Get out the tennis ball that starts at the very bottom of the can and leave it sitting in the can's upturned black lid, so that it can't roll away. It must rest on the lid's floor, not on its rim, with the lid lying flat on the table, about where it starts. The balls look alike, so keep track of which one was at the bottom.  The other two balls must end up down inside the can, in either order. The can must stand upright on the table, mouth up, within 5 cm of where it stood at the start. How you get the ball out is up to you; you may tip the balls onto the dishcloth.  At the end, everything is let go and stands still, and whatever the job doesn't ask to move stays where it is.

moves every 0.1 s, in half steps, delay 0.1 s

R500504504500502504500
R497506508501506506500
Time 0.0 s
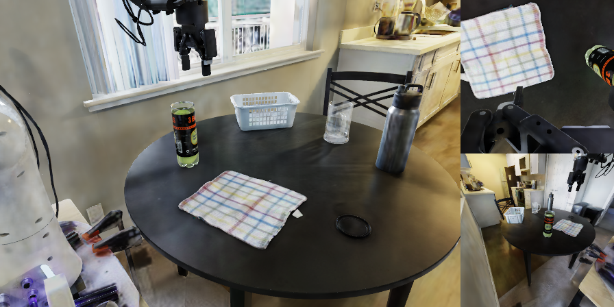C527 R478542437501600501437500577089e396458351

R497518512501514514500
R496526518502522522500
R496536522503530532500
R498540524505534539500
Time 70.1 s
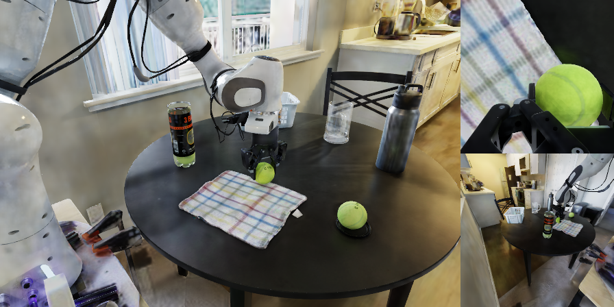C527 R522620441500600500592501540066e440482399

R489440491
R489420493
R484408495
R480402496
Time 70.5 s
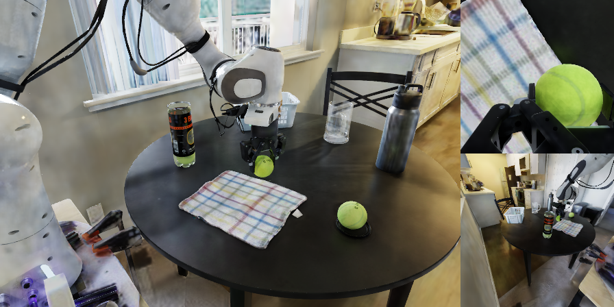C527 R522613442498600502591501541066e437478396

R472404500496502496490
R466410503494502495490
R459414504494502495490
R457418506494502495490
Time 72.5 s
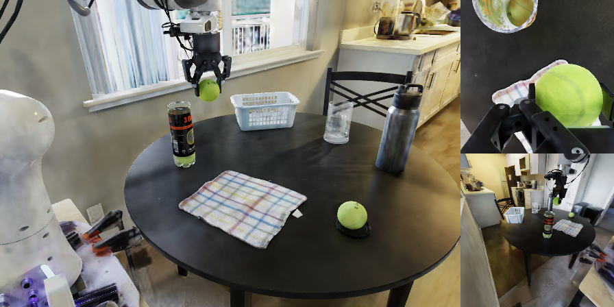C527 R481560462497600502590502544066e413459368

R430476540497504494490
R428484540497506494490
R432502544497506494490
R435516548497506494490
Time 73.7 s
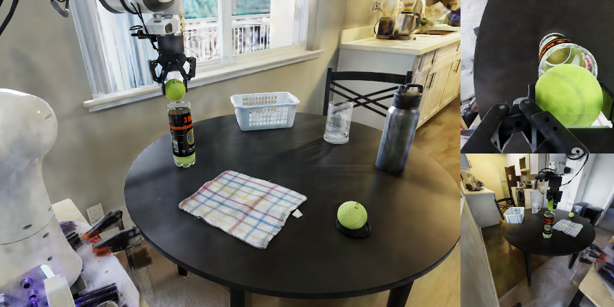C527 R455563473497600499590503544066e409459369

R512540523503506492490
R512532523503506494490
R510530523503506494490
R512530523503506494490
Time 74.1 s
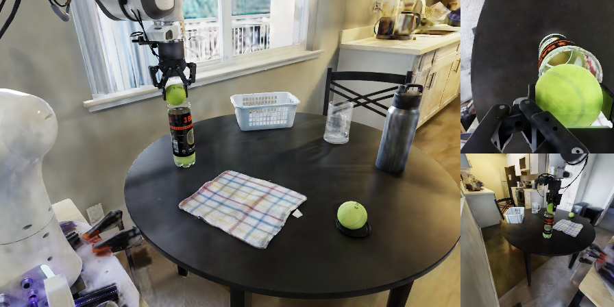C527 R455567473497600499590503544066e410459371

R512530523503506494490
R512530521503506494490
R512528519503506494490
R512522519503506494490
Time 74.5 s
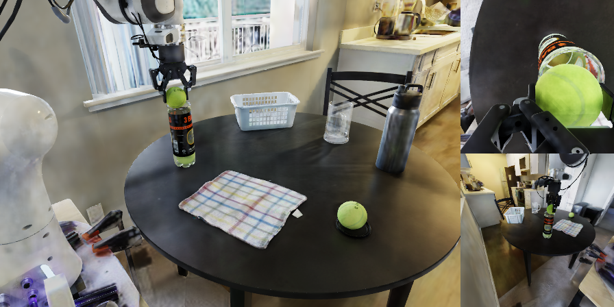C527 R455569473498600499590503544066e410460371

R512518519503506494490
R512516519503506494490
R512514521503506494490
R512514521503506494490
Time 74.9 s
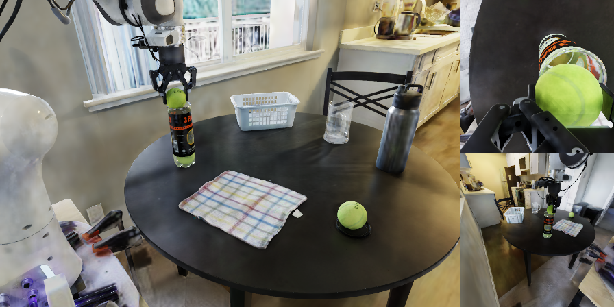C527 R455570473498600499590503544066e410460372

R511514517503504494490
R507512513
R505506507
R506500503
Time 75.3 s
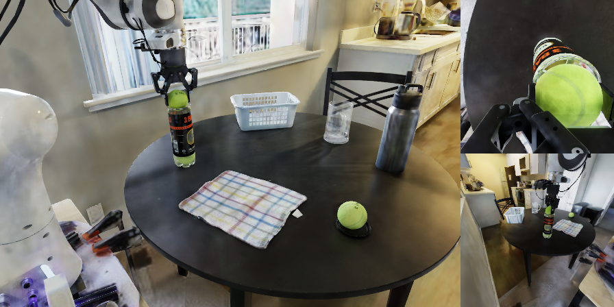C527 R456572475500600500591500542066e410460373

R504496500
R504494498
R502494500
R500494500
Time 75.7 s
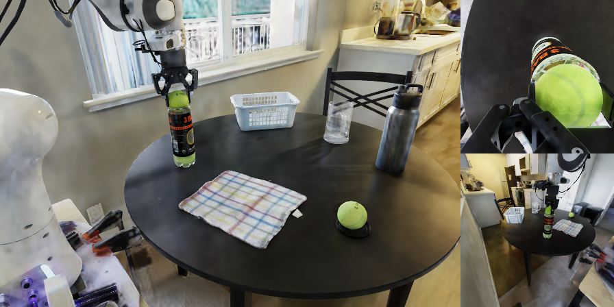C527 R457572475500600500591500542066e410460374

R500494500
R500496500
hold
hold
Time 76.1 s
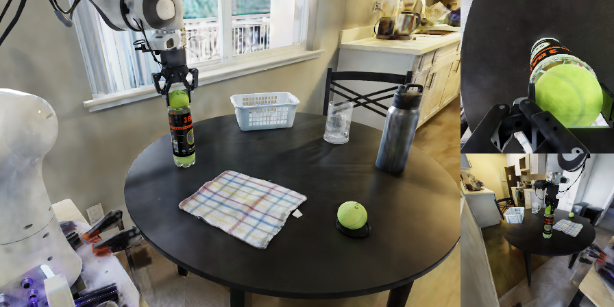C527 R457572476501600500591499542065e410460374

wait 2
R498498498498500502524
R498498498498500502524
R498498496498500502524
R498500496498500502518
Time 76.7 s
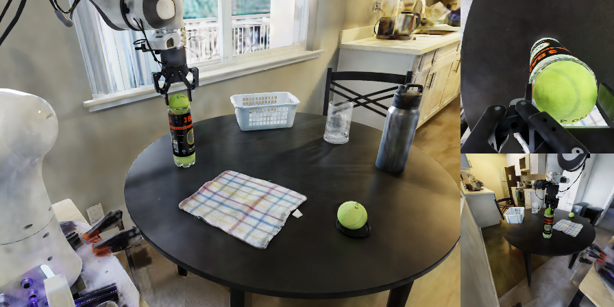C527 R457572476501600500591499542076e410460374

R498500496498500502509
hold
hold
hold
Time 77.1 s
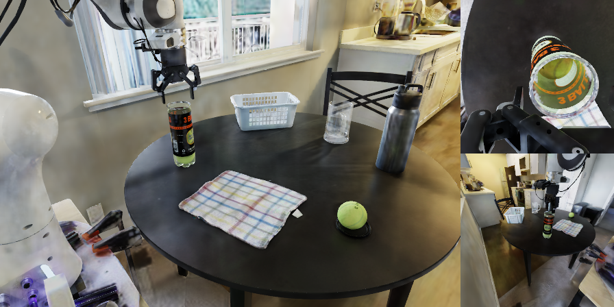C527 R457571475500600500591500542089e410460374

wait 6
R500496500
R500488498
R500466496
R500446496
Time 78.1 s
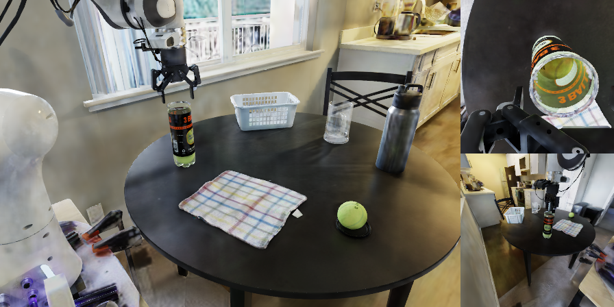C527 R457571475500600499591500542089e410460374

R500424496
R500410496
R501406494
R503408494
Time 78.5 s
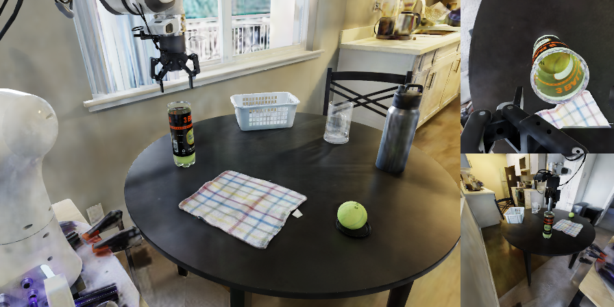C527 R457563476499600499591501542089e410459371

R502428496
R502448500
R502474500
R502490500
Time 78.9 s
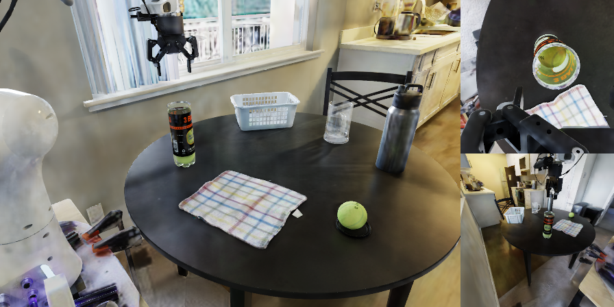C527 R457550475498600500591501542089e409459367

hold
hold
hold
hold
hold
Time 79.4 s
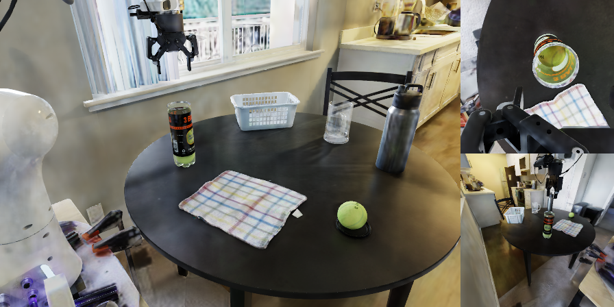C527 R457549475499600500591501542089e409459367

hold
hold
hold
hold
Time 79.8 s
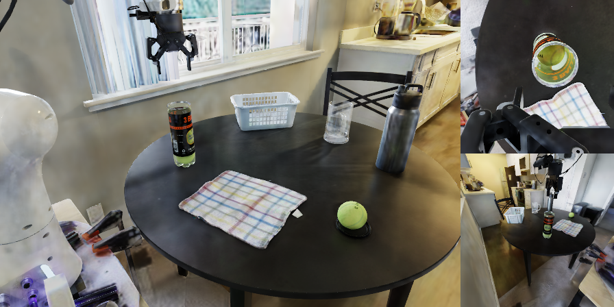C527 R457549475500600499591500542089e409459367

hold
hold
hold
hold
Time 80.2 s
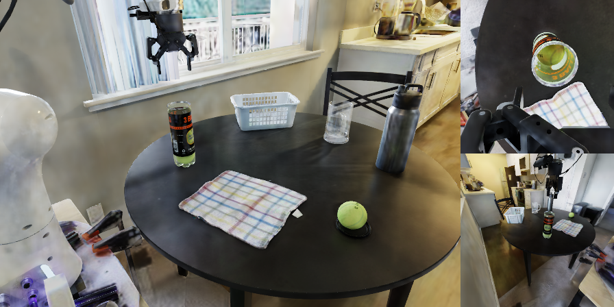C527 R457549475500600499591500542089e409459367

done
